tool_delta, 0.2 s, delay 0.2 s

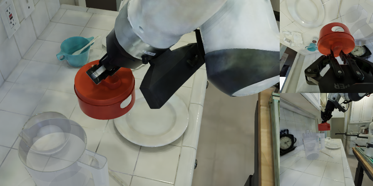R -72 437 454, -43 82 37, -63 1 -78, 26. Camera 732, 0 74 67, 100 0 0

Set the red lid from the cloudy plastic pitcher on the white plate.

R519431516503497507474
